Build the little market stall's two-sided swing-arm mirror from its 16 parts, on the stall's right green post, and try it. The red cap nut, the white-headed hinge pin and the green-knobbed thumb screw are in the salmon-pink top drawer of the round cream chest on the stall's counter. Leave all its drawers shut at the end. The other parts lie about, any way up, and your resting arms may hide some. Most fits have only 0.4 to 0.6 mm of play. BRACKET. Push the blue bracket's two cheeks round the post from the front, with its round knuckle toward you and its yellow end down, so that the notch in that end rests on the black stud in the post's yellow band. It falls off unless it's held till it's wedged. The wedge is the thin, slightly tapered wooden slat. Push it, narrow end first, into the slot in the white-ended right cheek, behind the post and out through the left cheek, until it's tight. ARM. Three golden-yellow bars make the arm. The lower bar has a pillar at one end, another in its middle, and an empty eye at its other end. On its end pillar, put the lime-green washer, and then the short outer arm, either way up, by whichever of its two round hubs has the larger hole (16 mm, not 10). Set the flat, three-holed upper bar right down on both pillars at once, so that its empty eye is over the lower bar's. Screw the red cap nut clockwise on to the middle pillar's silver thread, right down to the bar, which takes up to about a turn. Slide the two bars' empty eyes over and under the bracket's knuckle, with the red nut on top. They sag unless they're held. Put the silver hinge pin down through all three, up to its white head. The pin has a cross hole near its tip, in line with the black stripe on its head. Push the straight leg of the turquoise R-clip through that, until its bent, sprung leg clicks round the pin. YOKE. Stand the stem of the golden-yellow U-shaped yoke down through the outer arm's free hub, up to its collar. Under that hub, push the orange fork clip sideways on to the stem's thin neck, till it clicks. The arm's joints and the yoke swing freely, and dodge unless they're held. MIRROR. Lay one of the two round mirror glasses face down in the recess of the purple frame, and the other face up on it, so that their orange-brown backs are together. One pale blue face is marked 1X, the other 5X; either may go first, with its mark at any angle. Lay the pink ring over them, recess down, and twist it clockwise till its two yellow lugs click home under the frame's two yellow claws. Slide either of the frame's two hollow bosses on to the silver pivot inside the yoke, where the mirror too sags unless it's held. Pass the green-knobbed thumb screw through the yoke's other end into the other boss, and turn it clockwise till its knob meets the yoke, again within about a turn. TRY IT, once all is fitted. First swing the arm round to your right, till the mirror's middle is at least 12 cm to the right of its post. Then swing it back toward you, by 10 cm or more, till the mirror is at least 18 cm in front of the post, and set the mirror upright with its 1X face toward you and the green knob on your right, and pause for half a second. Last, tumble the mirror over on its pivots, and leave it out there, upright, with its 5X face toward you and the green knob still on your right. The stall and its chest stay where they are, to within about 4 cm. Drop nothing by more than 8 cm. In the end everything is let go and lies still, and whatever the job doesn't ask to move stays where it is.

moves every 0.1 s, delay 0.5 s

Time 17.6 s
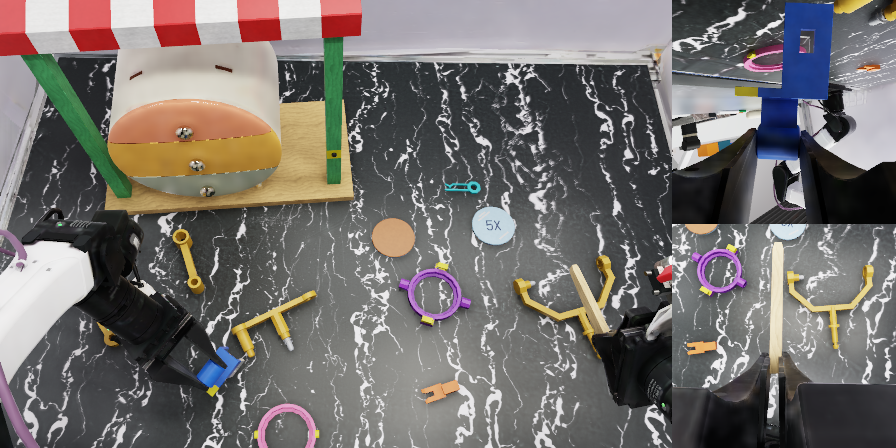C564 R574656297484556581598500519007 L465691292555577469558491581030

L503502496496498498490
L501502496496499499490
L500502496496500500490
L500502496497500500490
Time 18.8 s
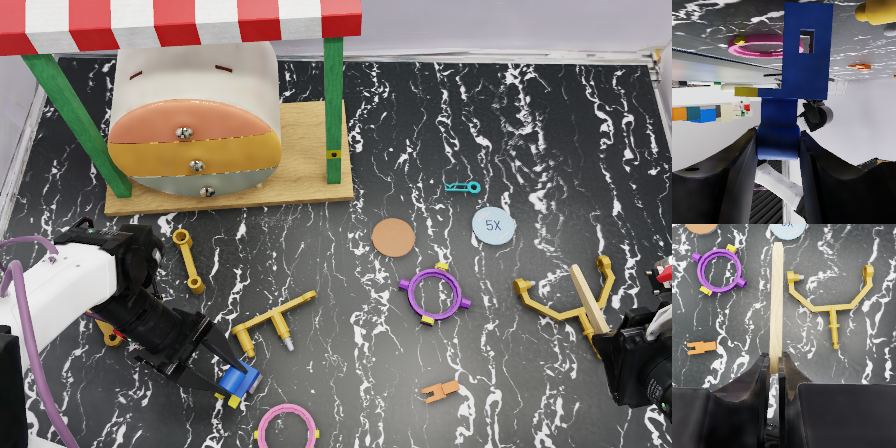C564 R574656297484556581598500519007 L469694291561571465550500587030

L499500500501500500528
L499500501501500500526
L499497500
L499491498
L499485497
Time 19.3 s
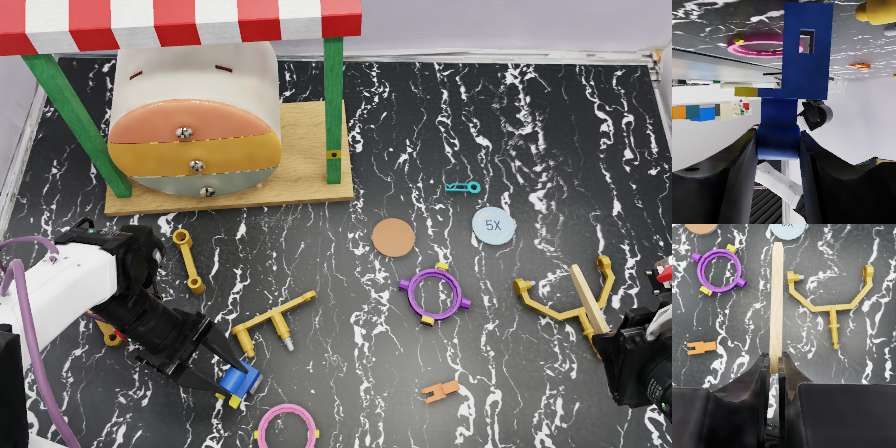C564 R574656297484556581598500519007 L469694291561571465550500587031

L499481497
L500477497
L500474498
L500471499
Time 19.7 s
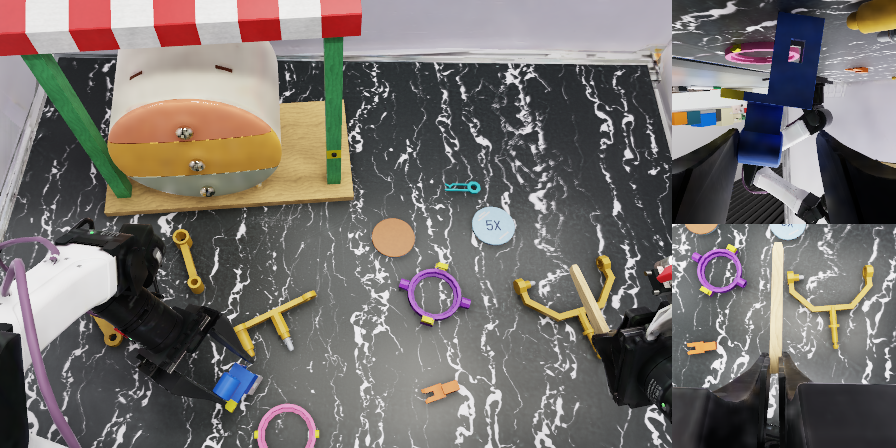C564 R574656297484556581598500519007 L468695292561572467550498587057

L501471499
L501471497499500499500
L501471497
L501471497498501500500
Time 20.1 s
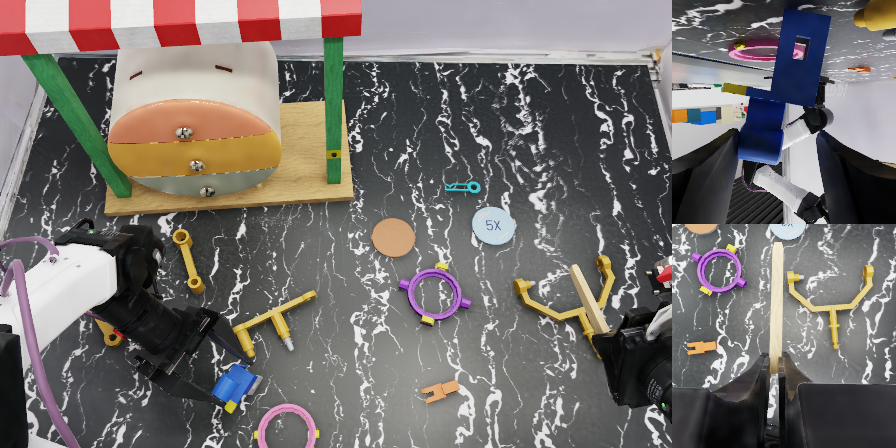C564 R574656297484556581598500519007 L468694291560572466550499587057

L501474498502510501500
L502477499506519503500
L502481499510527503500
L501487498510531504500
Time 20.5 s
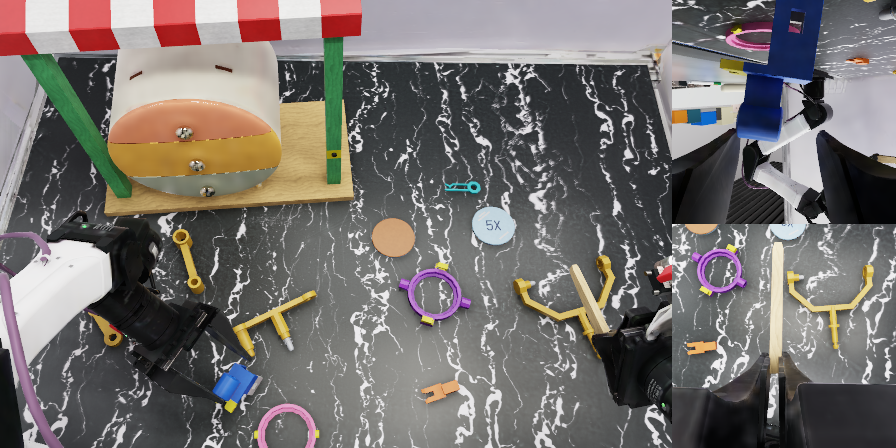C564 R574656297484556581598500519007 L468690292561572466550498587057

L499490497510532505500
L497490497511533505500
L496490498511533505500
L496490498511534505500
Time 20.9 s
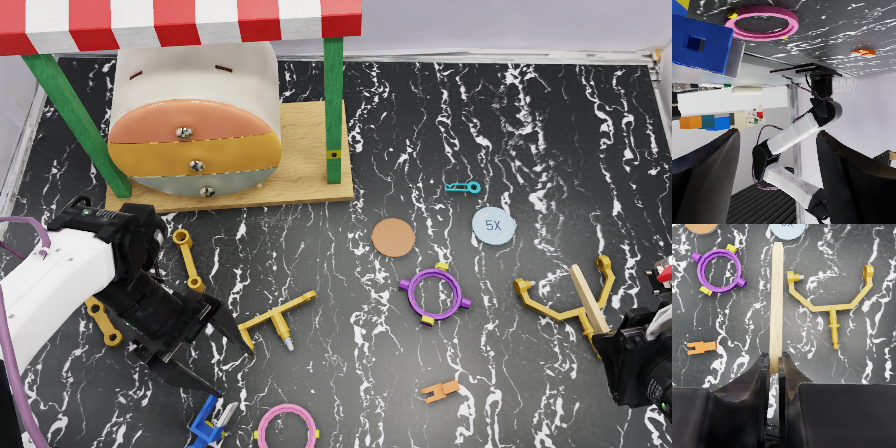C564 R574656297484556581598500519007 L470686293554576464561494579057

L495490498510534505500
L495490498510535505500
L494490499509535505500
L494489500509536505500
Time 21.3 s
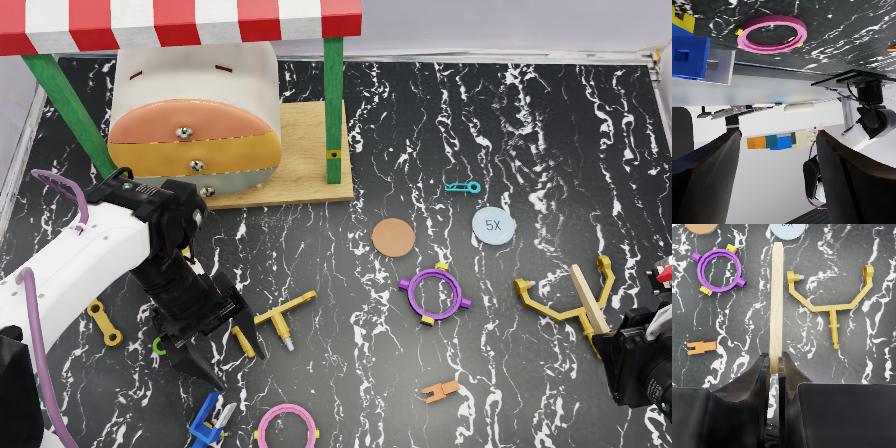C564 R574656297484556581598500519007 L472686294538583460583488555057

L494490501509537506500
L493490501509538506500
L493497502510539506500
L492503503509539506500
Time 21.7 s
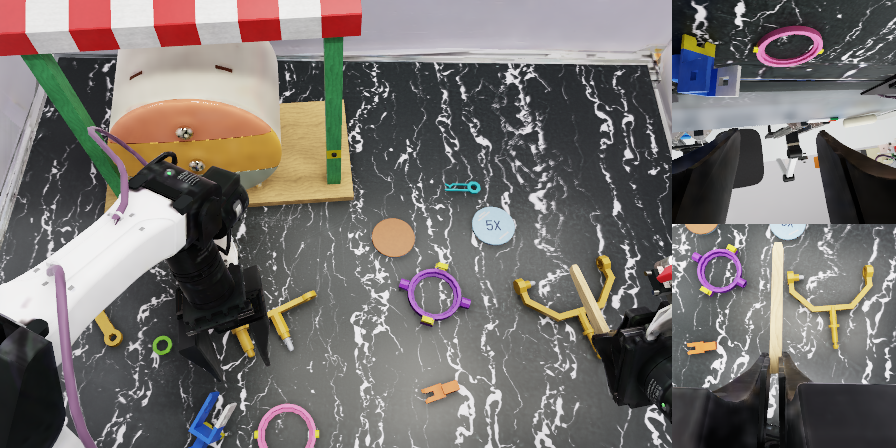C564 R574656297484556581598500519007 L474686295524589461595487528057

L493512504509537506500
L495519508509534505500
L496514509507524503500
L494508506503515502500
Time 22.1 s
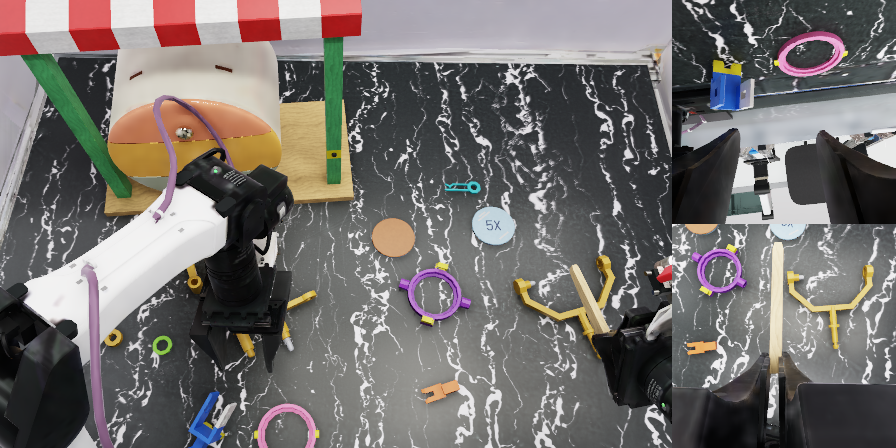C564 R574656297484556581598500519007 L475686296504594467599491487057

L493501504501508502500
L493497502500504501500
L493496500499503501500
L494496499
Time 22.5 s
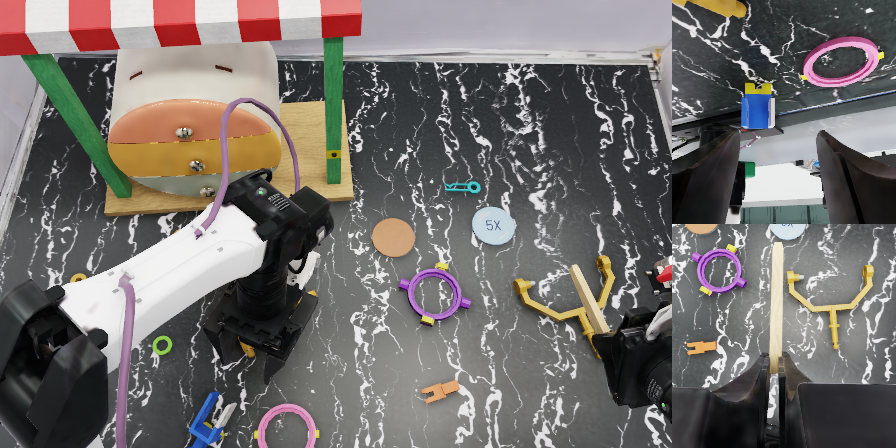C564 R574656297484556581598500519007 L476692296491597476590497456057

L494496498
L495496497
L496496497
L497496497
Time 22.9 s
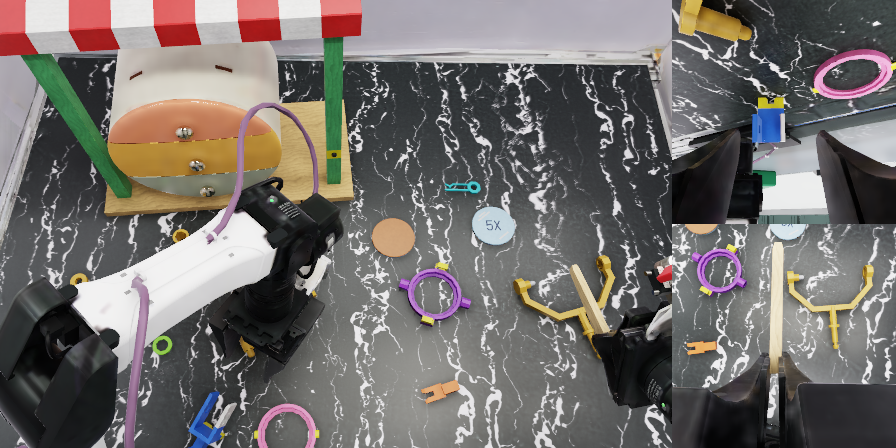C564 R574656297484556581598500519007 L476693297489597478587499451057

L498497498
L499497499
L500498500
hold
